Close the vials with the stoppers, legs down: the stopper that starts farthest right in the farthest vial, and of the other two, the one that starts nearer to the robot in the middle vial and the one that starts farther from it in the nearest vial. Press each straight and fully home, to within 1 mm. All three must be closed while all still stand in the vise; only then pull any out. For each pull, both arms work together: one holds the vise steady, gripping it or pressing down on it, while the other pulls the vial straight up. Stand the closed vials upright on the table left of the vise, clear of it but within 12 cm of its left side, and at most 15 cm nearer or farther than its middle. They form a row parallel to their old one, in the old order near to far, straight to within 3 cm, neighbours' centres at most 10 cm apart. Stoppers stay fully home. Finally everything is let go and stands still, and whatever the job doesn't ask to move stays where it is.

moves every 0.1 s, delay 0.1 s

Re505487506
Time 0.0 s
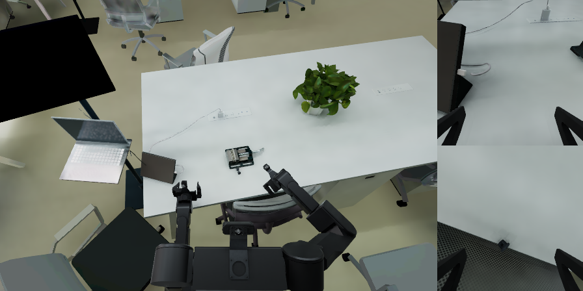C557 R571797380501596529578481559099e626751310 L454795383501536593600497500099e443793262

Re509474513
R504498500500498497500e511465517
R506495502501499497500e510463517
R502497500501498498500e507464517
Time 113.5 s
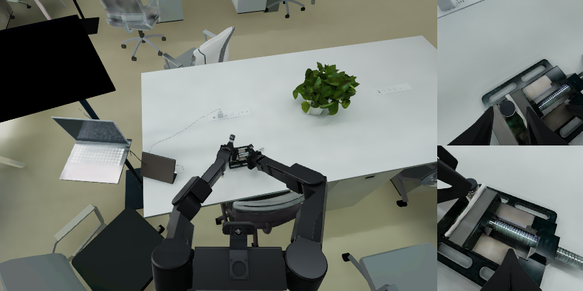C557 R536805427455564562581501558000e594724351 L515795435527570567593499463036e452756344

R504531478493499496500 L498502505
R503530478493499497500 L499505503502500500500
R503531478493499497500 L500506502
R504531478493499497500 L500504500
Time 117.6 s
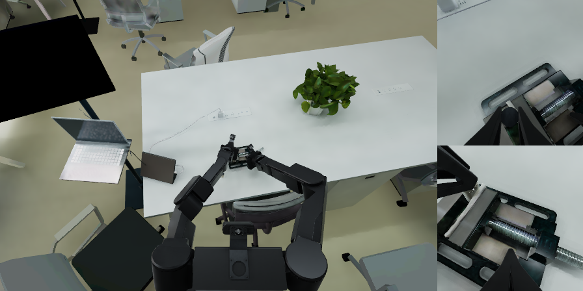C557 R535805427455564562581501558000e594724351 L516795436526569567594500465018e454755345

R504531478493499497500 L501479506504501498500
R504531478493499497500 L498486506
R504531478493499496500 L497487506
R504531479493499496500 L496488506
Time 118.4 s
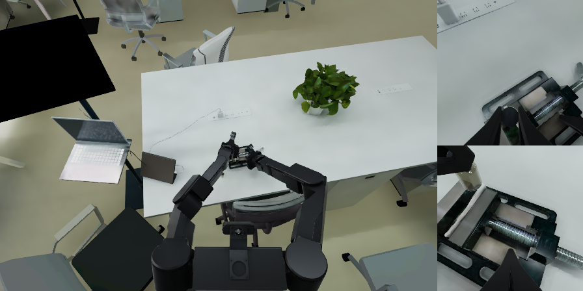C557 R535805427455564562581501558000e594724351 L517789437527567569593500463018e453754345

R504531478493499497500 L498500501
R504531479493499496500
R505531479494499496500
R504531478493499496500 L484500499500506500500
R504531478493499497500 L470499498499513501500
R504531478493499497500 L466499501500507501490
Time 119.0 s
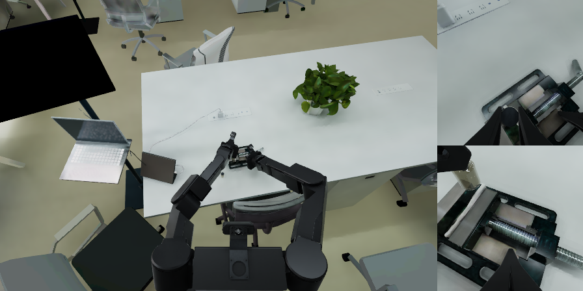C557 R535805427455564562581501558000e594724351 L515789436533567567590500456018e450754345

R505531478493499496500 L467498501500507501490
R504531479493499496500 L479496495500514499504
R504531478493499497500 L480496498501509500500
R504531478493499496500 L471509501500507501500
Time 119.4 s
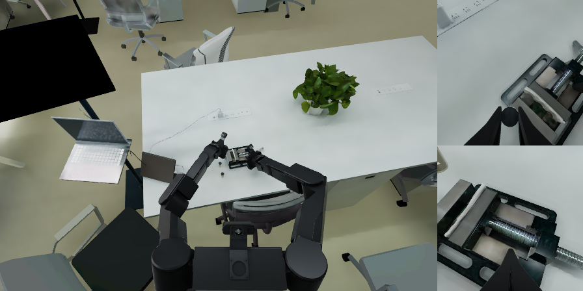C557 R535805427455564562581501558000e594724351 L502789436541568561583500444018e437752344

R504531479493499496500 L480519497500513499500
R504530478493499497500 L481519500499507501490
R504530478493499497500 L479526502497503503504
R504531478493499496500 L495526499499506501500
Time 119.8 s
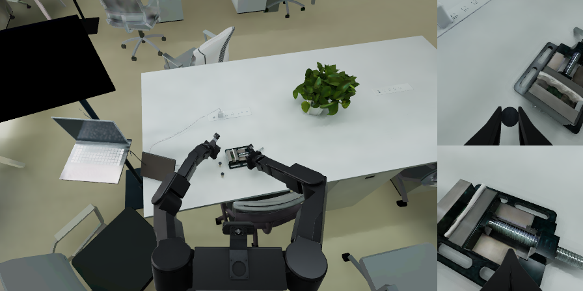C557 R535805427455564562581501558000e594724351 L495792436550566556574500433018e431749344

R504531478493499496500 L499527499499506501500
R504531478493499497500 L502525498498505501490
R504531478493499497500 L505518499498503501504
R504531478493499496500 L508514499
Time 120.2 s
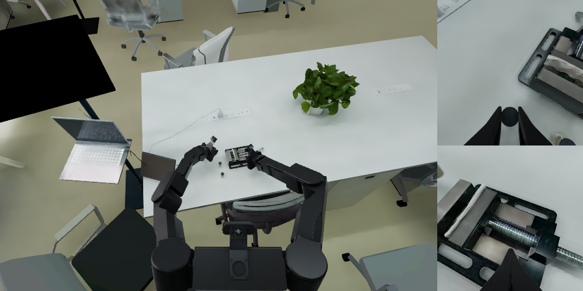C557 R535805427455564562581501558000e594724351 L492799436554565553570500428018e432747345

R504531479493499496500 L509512498
R504530478493499497500 L509514497
R504530478493499497500 L510513497499502501490
R504531478493499496500 L510511496
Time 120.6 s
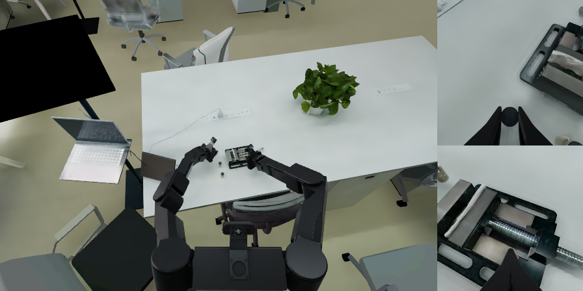C557 R535805427455564562581501558000e594724351 L492802437554565552569500428018e433746346

R504531479493499496500 L509509497499501501504
R504531478493499497500 L509509497
R504531478493499497500 L509509496
R504531479493499496500 L510508496
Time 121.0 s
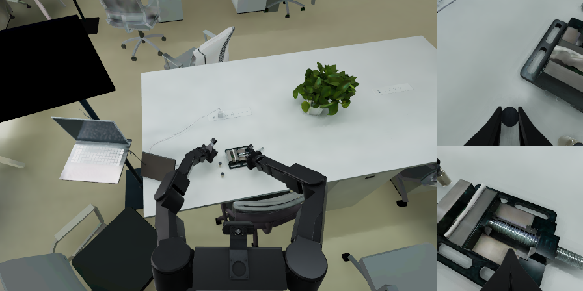C557 R535805427455564562581501558000e594724351 L492804437554566552569500428018e434746346

R505531479494499496500 L510506496
R504530479494499496500 L510506496
R504531478493499497500 L510506496
R504531478493499497500 L510506496
R504531479493499496500 L508504497
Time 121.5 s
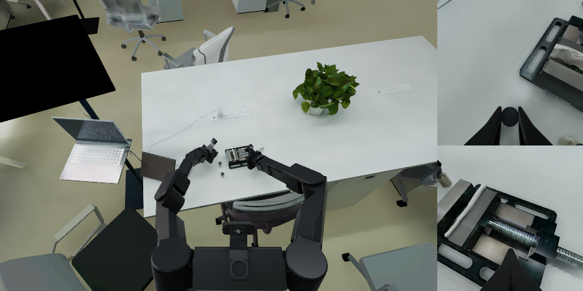C557 R535805427455564562581501558000e594724351 L493805436554566552569500428018e435746346

R505531479493499496500 L504503498
R504530479493499497500 L500503499
R505531479494499496500 L500503499
R505531479494499496500 L501502499
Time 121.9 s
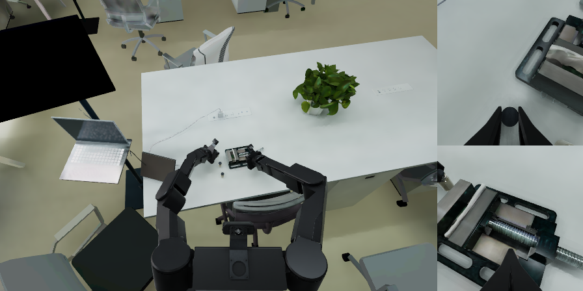C557 R535805427455564562581501558000e594724351 L494805436554566552569500427018e436747347

R504531478493499497500 L501501499499500500490
R504531478493499497500 L501501499499500500504
R504531479493499496500
R504531479493499496500
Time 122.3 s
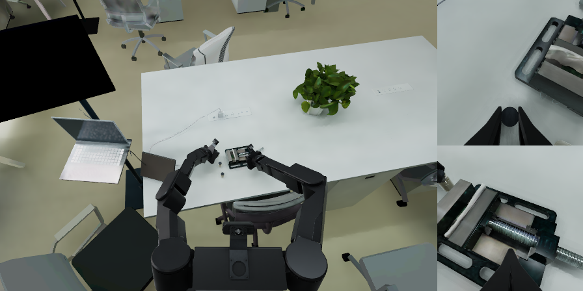C557 R535805427455564562581501558000e594724351 L494805436554566551569500427018e436747347

R504531479493499496500 L500500500500500500528
R504531479493499497500 L500500500500500500528
R504531478493499497500 L500500500500500500518
R505531479494500496500
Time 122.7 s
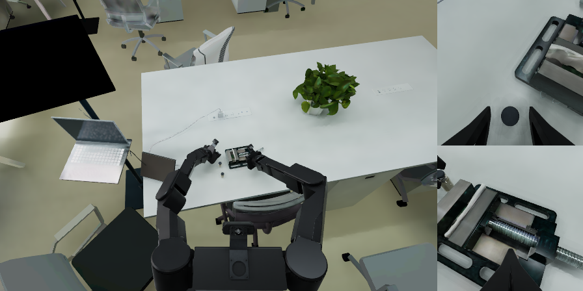C557 R535805427455564562581501558000e594724351 L494806436554567551569500427043e436747347

R505531479494499496500
R504531478493499497500
R505531479493499497500
R504523483495499497500 L499485502
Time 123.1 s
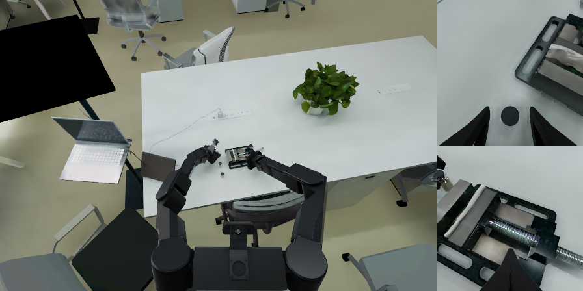C557 R535805427455564563581500558000e594724351 L494806436554567551569500427044e436746347

R504516486496500497500 L497470504
R502510489497500498500 L498455507503501498500
R502499495499499499500 L488450502504500498500
R500489500500499500500 L483449494504499499500
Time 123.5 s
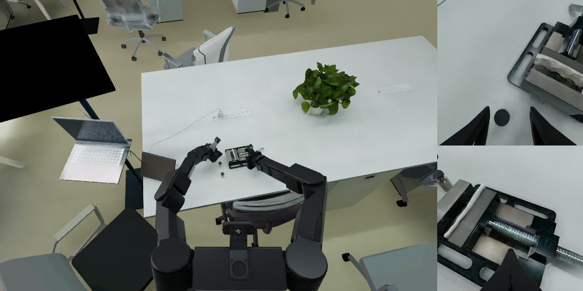C557 R535805427456564563582500558000e594724351 L496799435554569548567499426044e434746346

R502481499 L489466493504500498500
R503478496 L497487494502501498500
R504474498 L498502496
R505476500 L497501497
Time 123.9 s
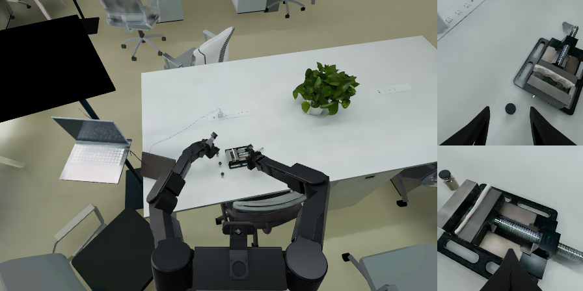C557 R535802425456565561581500558000e596722350 L492788434554567551568501427044e427745344

R503479500 L497499498
R502482500 L498499498
R503482501 L497500499
R504482501 L495500500
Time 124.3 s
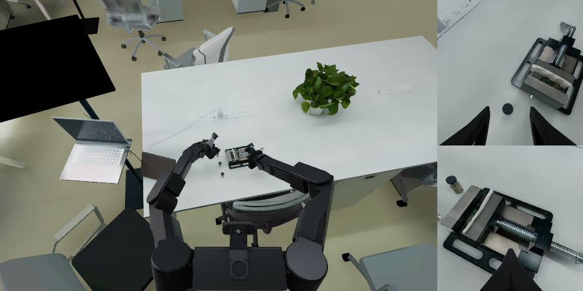C557 R536798424455565561581500559000e598719350 L493788433555567550567500426044e427746344

R505481502 L495500501
R504482502 L496500501
R502485502 L498500500
R502488503
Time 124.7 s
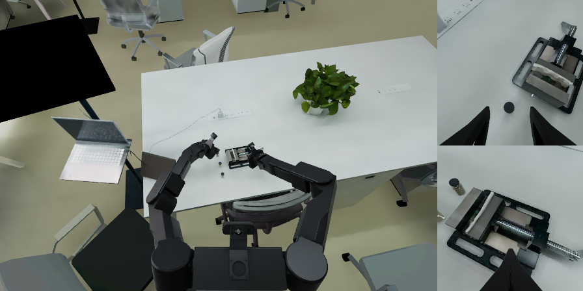C557 R537796424455565561581500559000e600718349 L492788433555567551568500426044e426746343

R502489503
R503489504
R503489503
R502491503
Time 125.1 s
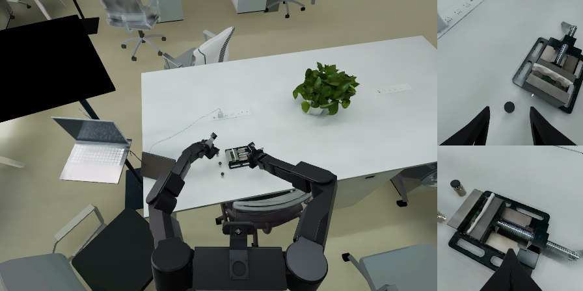C557 R537795424455565561581500559000e600717349 L492788433555567551568500427044e426746343

R501495501
R499498500
hold
R501498501
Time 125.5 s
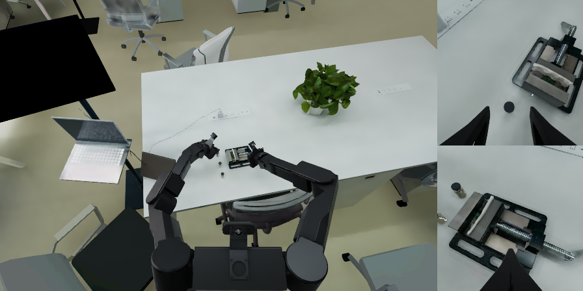C557 R537794424455565562581500559000e601716349 L492788433555567551568500426044e426746343

hold
hold
hold
hold
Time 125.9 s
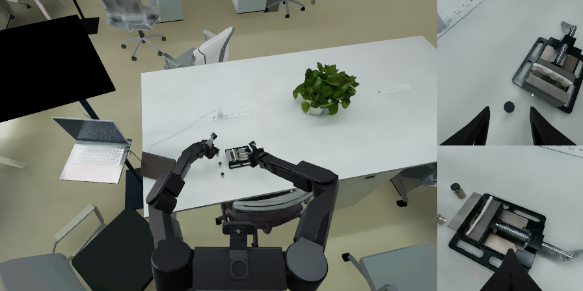C557 R537793424455564562581500559000e601716349 L492788433555567551568500426044e426746343

hold
hold
hold
hold
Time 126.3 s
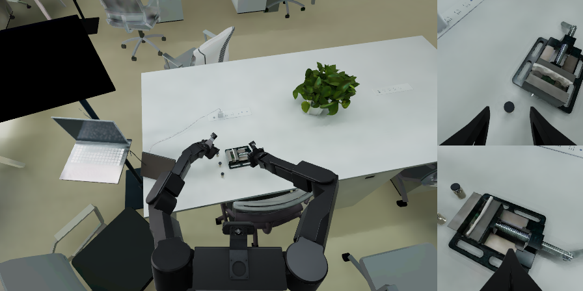C557 R537793424455565562581500559000e601716349 L492788433555567551568500426044e426746343

hold
hold
hold
hold
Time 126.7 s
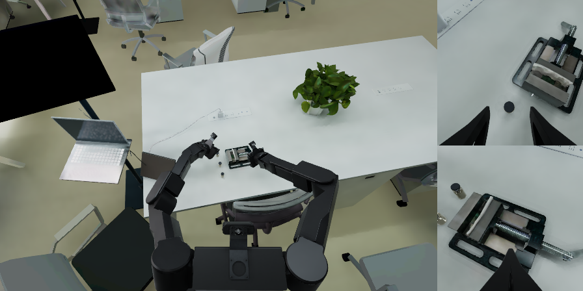C557 R537793424455565562581500559000e601716349 L492788433555567551568500426044e426746343

hold
hold
hold
